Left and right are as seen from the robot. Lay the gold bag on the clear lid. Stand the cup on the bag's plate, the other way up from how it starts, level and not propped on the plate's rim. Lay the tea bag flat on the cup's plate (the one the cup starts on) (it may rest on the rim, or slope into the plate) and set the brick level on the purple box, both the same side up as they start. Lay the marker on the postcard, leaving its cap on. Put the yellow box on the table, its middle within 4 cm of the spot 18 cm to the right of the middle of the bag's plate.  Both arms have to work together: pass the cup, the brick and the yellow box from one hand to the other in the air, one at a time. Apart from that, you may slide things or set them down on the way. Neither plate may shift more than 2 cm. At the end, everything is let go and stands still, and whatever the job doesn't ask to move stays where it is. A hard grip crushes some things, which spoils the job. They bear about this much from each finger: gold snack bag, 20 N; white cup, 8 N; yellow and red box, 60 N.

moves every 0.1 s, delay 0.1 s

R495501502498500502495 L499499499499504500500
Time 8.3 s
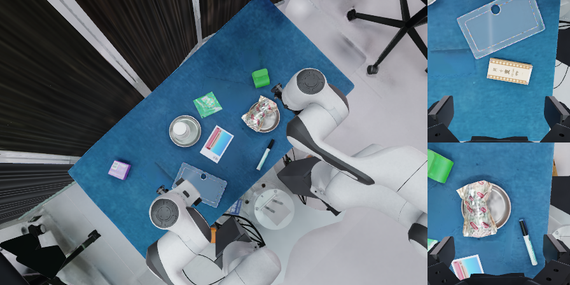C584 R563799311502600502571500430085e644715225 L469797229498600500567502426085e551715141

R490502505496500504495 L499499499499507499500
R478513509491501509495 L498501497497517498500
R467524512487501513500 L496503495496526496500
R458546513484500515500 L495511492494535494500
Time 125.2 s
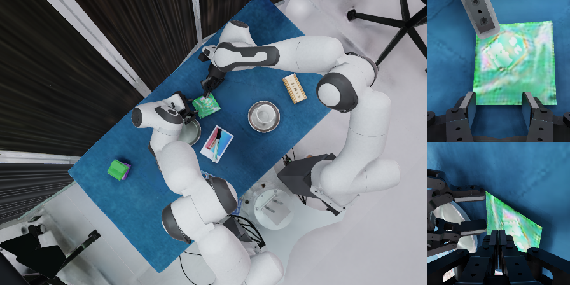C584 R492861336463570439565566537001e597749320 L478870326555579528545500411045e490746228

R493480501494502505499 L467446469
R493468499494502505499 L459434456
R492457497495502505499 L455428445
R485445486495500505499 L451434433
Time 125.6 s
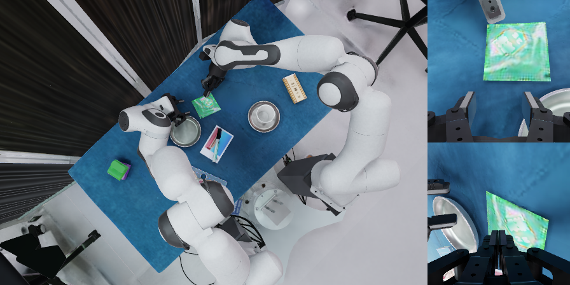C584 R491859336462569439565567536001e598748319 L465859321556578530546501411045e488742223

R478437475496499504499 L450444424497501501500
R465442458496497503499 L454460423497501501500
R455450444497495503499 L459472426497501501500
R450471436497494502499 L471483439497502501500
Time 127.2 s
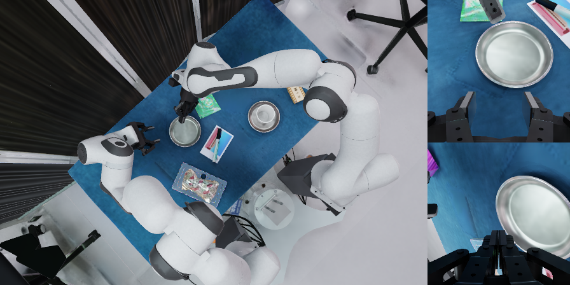C584 R467848307470568433560568542001e584747313 L442846292555579528544501410045e484732209

R493494499497501504499 L501498499
R495496499498500503499 L500502501
R498498499 L499504503
L498504503
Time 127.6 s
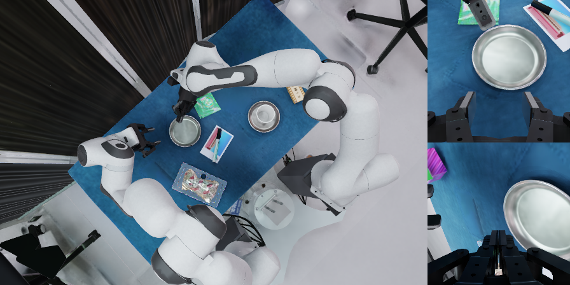C584 R465847307467566432559570540001e584748313 L442844291555579528545500411045e485730208

L497504504
L497504504
L497504504
L497504504
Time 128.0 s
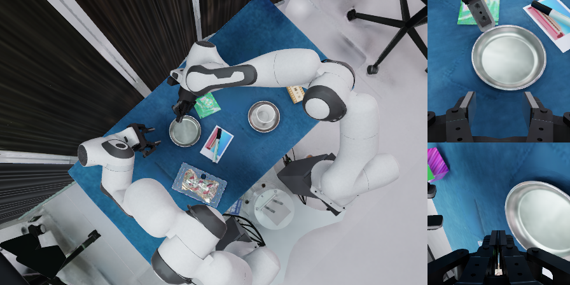C584 R465847307467566432558571540001e584748313 L443844291555579528545500411045e485730208

L497504503
L496503503
L496502503
L497501503
L498500502
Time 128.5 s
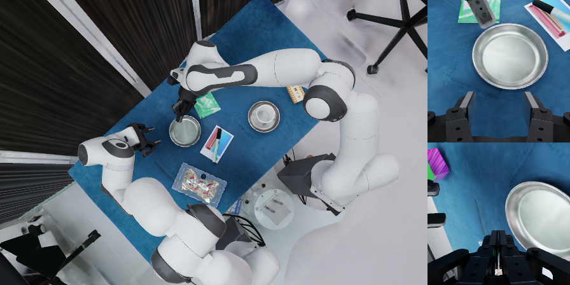C584 R465847307467566432558571540001e584748313 L442845292555579528545500411045e485731208

hold
hold
hold
hold
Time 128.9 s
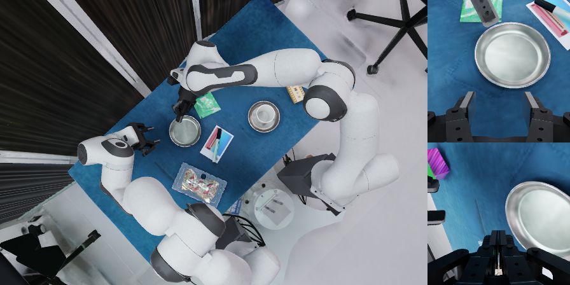C584 R465847307467565432559571540001e584748313 L442845292555579528545500411045e484731209

hold
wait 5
R503498502500503498540 L504498501498497499517
R506496504499506496540 L506496504496495499517
R513494510498513490540 L513494510491487499516
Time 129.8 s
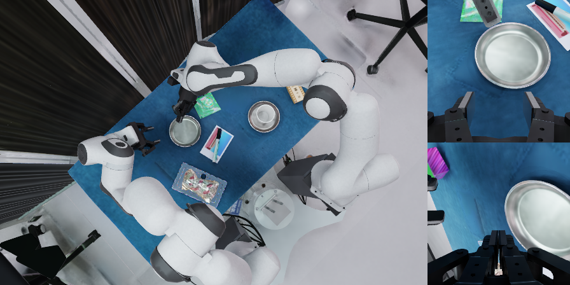C584 R465847307467565432559571539015e585747313 L442845292555579527547498412058e485731209

R520492515497520485530 L518492515487481499500
R528492520497529479518 L525491521482473500500
R535494524497534475506 L531491524479468501500
R540499526496538472500 L535493523477464501500
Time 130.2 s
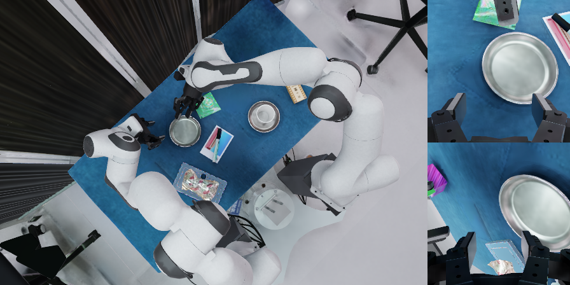C584 R471845312462566436576562519045e588742311 L447845300550583526566483427062e489730212

R542502526495540472500 L537496520477462501500
R541506526494541473500 L536500518478460501500
R541509525493542475500 L534503516479459501500
R540513525492542476500 L532507516480459502500
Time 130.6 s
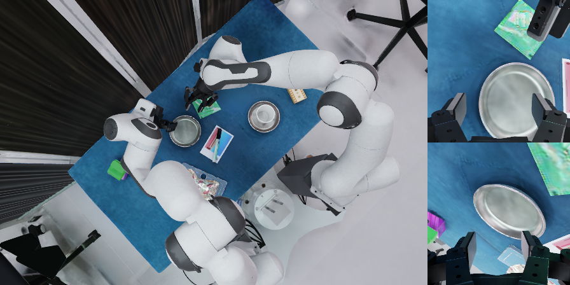C584 R482847320456572446590540481045e593734306 L458845310540589523589469465062e498729216

R539515525491543478500 L531509516481458502500
R538519526490543480500 L531511517483458502500
R537523526489543481500 L530514518484457502500
R534527524489540483500 L529520519485457503500
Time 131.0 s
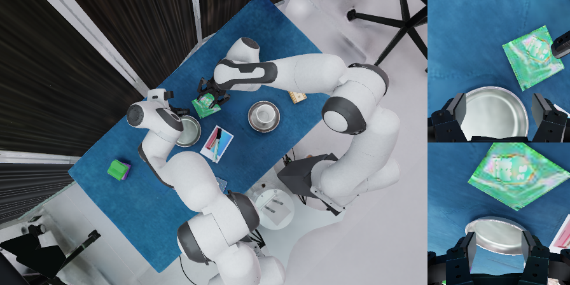C584 R493854327451576457579518441045e595729303 L469848317529594520594468513062e506729220

R531530522489537486500 L527527520486456504500
R523527518492529489500 L525535521487458504500
R516524514494523492500 L523540521489460504500
R506516510496515495500 L517540519491467504500
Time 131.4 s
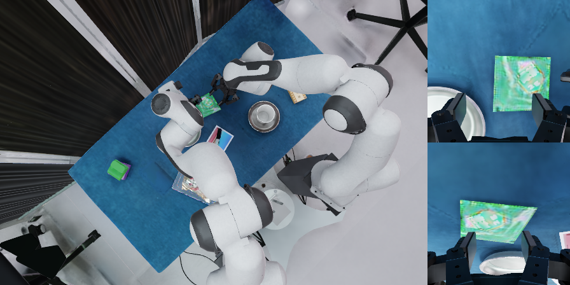C584 R503862333448578466558503419045e596729303 L479855323519597516579475556062e514732225

R499511507497510497500 L510537518494472504500
R495506506498506498500 L502528514496481503500
R494504506499505499500 L497520511498487503500
R494502506500504499500 L494511507499493502500
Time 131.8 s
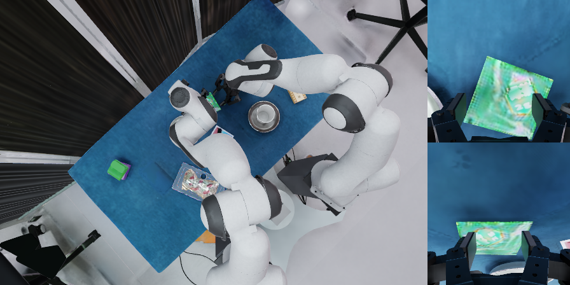C584 R505865333448579467554500416045e596730304 L484865327513598513564482574062e519737231

R494502506500504500500 L493505504500496501500
R494502505500503500500 L493502503
R494502505500503500500 L495502502
R494502504 L496502501
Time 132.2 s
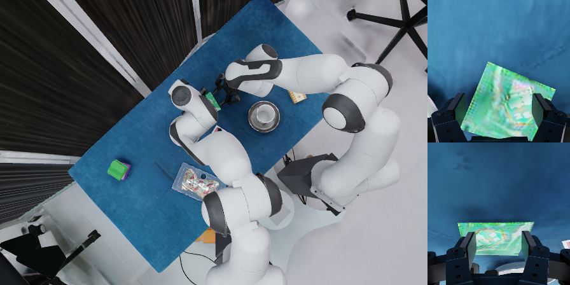C584 R505865334447579468552500415045e596730304 L483865328511598513563482576062e520739232

R494502503 L497503501
R493501502 L497503501
R494500501 L497503501
R495500500 L498502501
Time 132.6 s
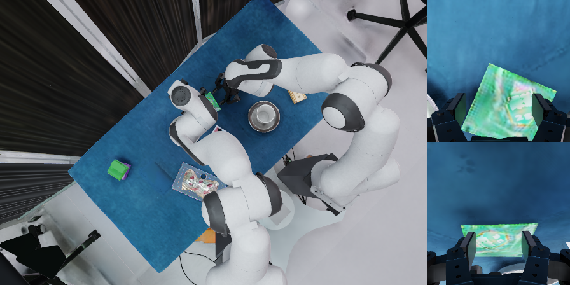C584 R504865334447579468551500414045e596731305 L483866328511598513562483576062e520739232

R498500500 L499501502
hold
hold
hold
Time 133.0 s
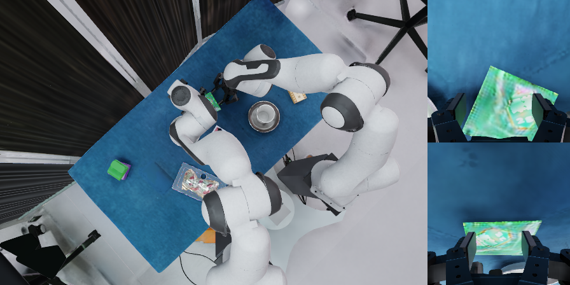C584 R503865334447579468551500414045e596731305 L482866328511599513562483576062e520739233

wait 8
L501501500
R500501499
R500503499 L501503500
R499505499 L500506499
R498507498 L500508499
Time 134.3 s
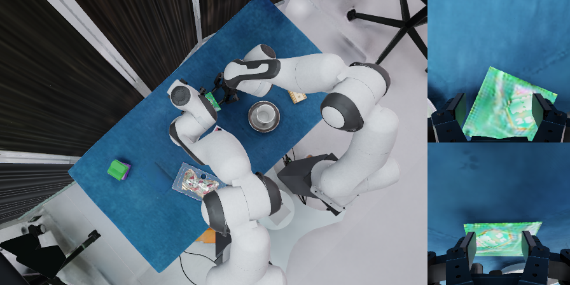C584 R503865334447579469551500414045e595731305 L483866328511598514562482577062e520740233

R498510498 L499510499
R498511499 L499509500
R497511499 L499508500
R497510500 L500506501
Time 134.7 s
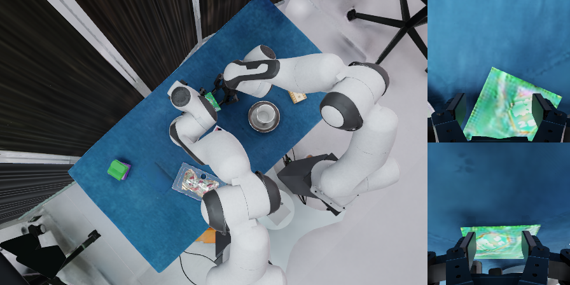C584 R503867334447579468551499414045e595732306 L482869328511598513561483577062e519740234

R497509501 L500505501
R497507502 L500504501
R496507503 L499504502
R496506503 L499503501
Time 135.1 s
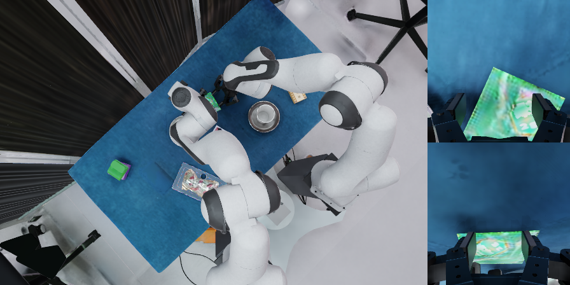C584 R503869333447579468550499414045e595733306 L483870328511598513561483577062e519741234

R496505503 L499503502
R497505503 L499502502
R497504503 L499502502
R497504502 L499501502
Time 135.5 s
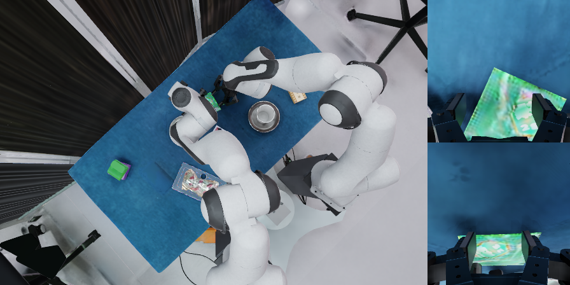C584 R503870334447579468551499414045e595734307 L483870328511598513561483577062e519741234

R498503501 L499501502
R498501500 L499501501
hold
hold
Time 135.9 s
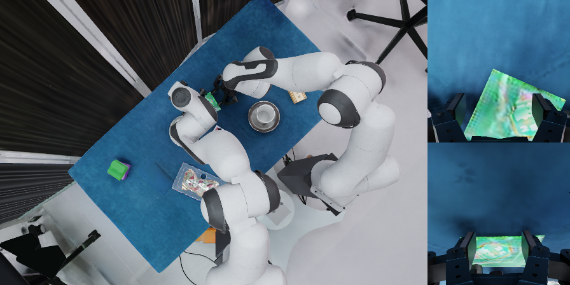C584 R502870334447579469551500414045e594734307 L482870328511598514561482577062e519741234

hold
hold
hold
L500500500500500500463
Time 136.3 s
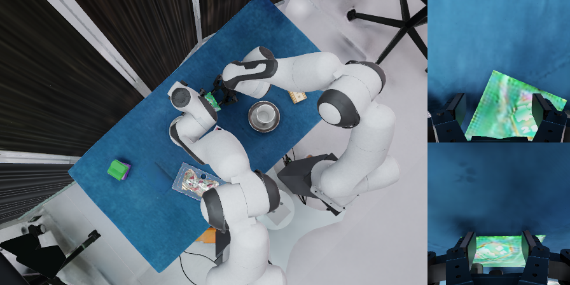C584 R502870334447579469551500414045e594734307 L482871328511598514562482576062e519742234

L500500500500500500463
L500500500500500500465
L501500500500500500480
L503498499500500500494
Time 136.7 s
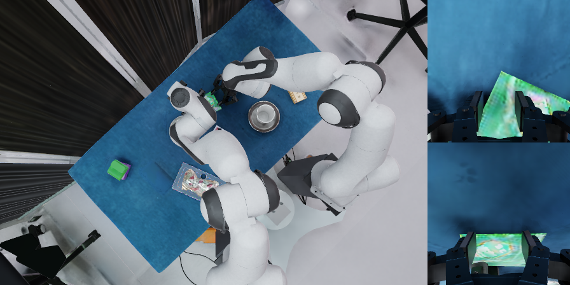C584 R502870335447579469551501414045e594734307 L481870328511598514562482577025e519742234

R500501498 L507498500
R501501498 L507498500
R501501498 L507498501
R501501498 L507498501
R501501498 L507498500
R501501498 L507498500
R501501498 L507498500
R501501498 L507498500
R501501498 L506498500
R501501498 L506498500
R501501498 L506498500
R501501498 L506498500
R501501498 L506498500
R501501498 L506498500
R501501498 L506498500
R501501498 L506498500
R501501498 L507498500
R501501498 L507498500
R501501498 L508496501
R501501498 L508495501
R501501498 L509494501
R501501498 L509492501
R501501498 L510490502
R501501498 L510488502
R501501498 L510486502500499497500
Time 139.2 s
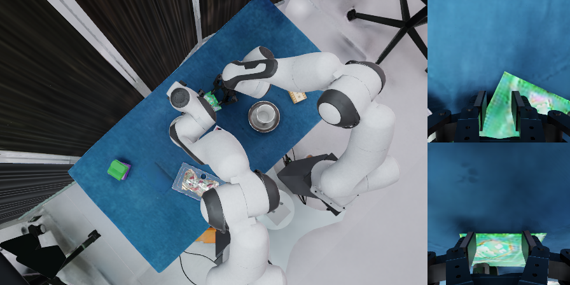C584 R502870334447579469551501414045e594734307 L481870328510598514562483576025e519742234

R501501498 L511485502500499495500
R501501498 L511483502500499491500
R501501498 L511482503500498487500
R501501498 L512481503500498484500
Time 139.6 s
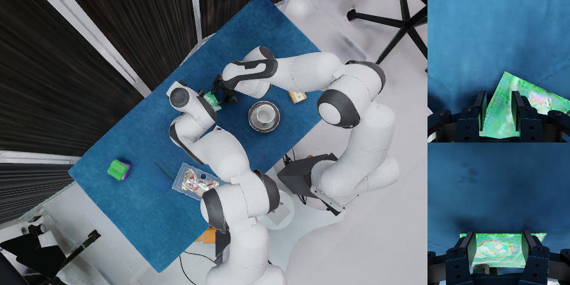C584 R502870335447579469551501414045e594734307 L481869328513598514561481577025e518741234

R500501498 L512482504500499482500
R500501498 L512483504500501481500
R500501498 L513483504500502480500
R500501498 L513485505501504479500
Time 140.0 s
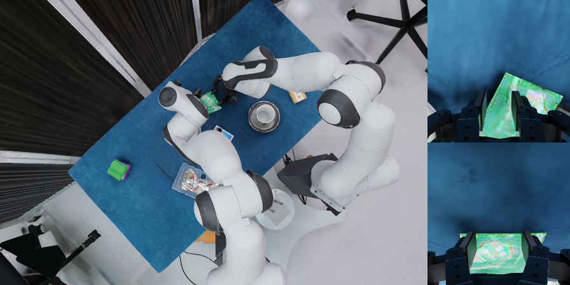C584 R502870335447579469551501414045e594734307 L481866328526596513557473578025e513742233

R500501497 L514487505501506479500
R500501497 L514490505501509478500
R500501497 L513493505501511478500
R500501497 L512497505501513479500
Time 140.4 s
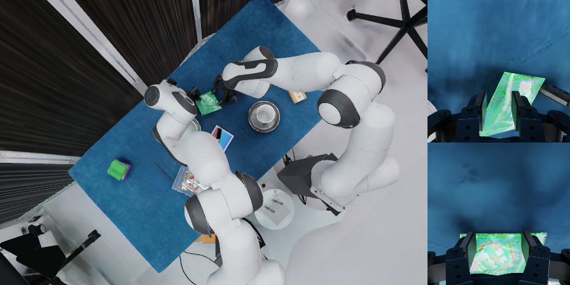C584 R502870335447579469551501414045e594734307 L483861329544589512557462573025e506743233

R500501497 L511500505502514480500
R500501497 L511502505503515482500
R500501497 L511502505504516484500
R500501497 L511502505505517485500
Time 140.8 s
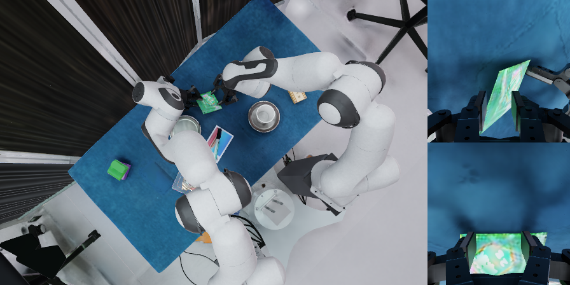C584 R502870335447579469551501414045e594734307 L484859329559581508560451563025e499749234

R500501497 L512501505506518486500
R500501497 L512501505508518488500
R500501497 L512503504510517490500
R500500497 L511504503511517492500
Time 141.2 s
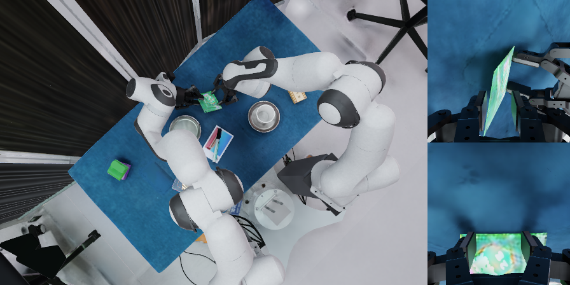C584 R502870335447579469551501414045e594734307 L487856330568573503564439547025e495754235

R500501496 L509503502511516494500
R500501496 L504500500509513495500
R500501496 L500497500507510495500
R500501496 L497498499502505495475
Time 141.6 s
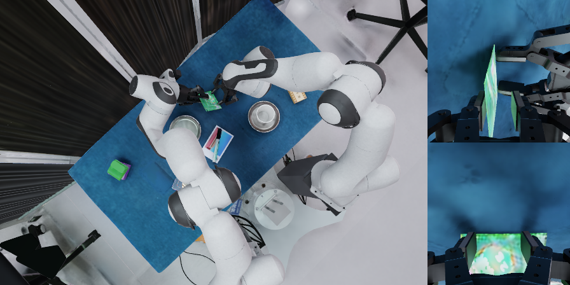C584 R502870335447579469551501414045e594734307 L491857332571570502566432531025e494758236

R500501496 L495500498499501495475
R501501496 L493502497496498495477
R502501495 L493503496495496494492
R504496497 L496499498495496494500
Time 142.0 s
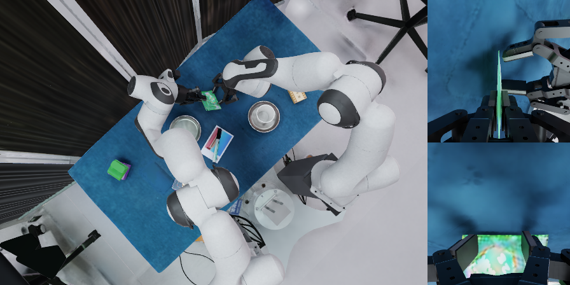C584 R502870335447579470551501414045e594734307 L489859331573568502565430531004e493759236

R508491500 L496498498495496495500
R513477503 L497497498496497496500
R517463506 L497497498496497496496
R519445507 L496493497497498497496
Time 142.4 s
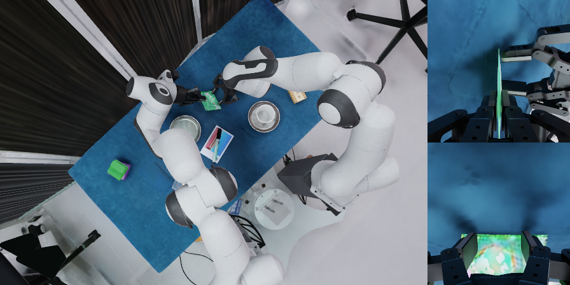C584 R503869335446578469551500414045e595733306 L489859332574567502563430533004e492760236

R519430507 L493490495497498497496
R519428504 L484482488497498498496
R519432500500501496500 L477474481497498499496
R519450497500501496500 L465467465498497500496
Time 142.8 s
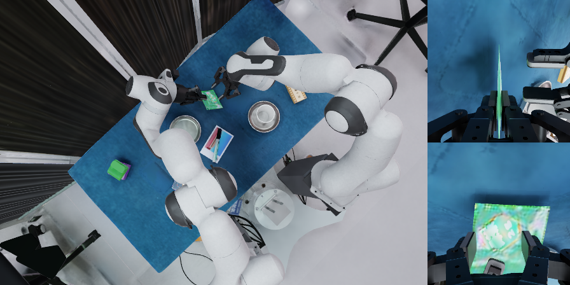C584 R503853338444577468552502415045e598726300 L489855331576565502561428534004e491759235

R519468496500501495500 L456462451498496500496
R519483496500501495500 L449468434497496501496
R518491497499501496500 L447477421498496501496
R516494498499501496500 L453489421498497501496
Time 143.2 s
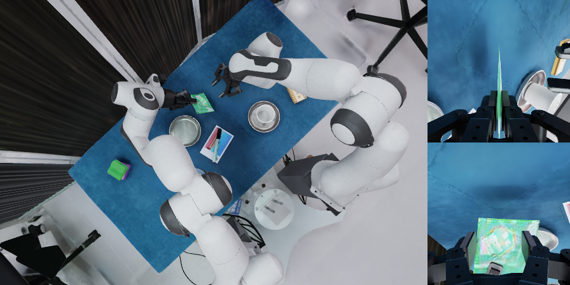C584 R504846337445577469552503415045e599721294 L476846322576564505558428537004e487753230

R515493499499501496500 L461499426498498502496
R515492500499501496500 L475504442498499502496
R514492501499501496500 L486505456497501502496
R514492501499501497500 L494504469497502503496
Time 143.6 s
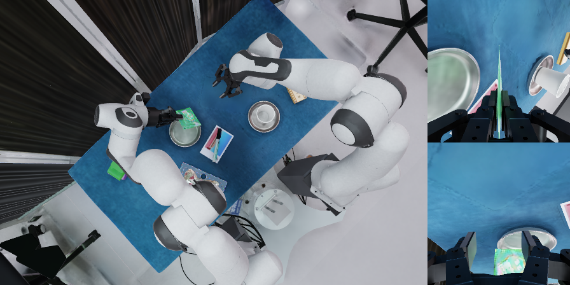C584 R505846337445577468551501414045e600720293 L466846308577563509555427540004e484746224

R512493500 L497502477498502503496
R508495499 L496500480498502504496
R503498498 L495499481498502504496
R499500498 L495499481498502504496
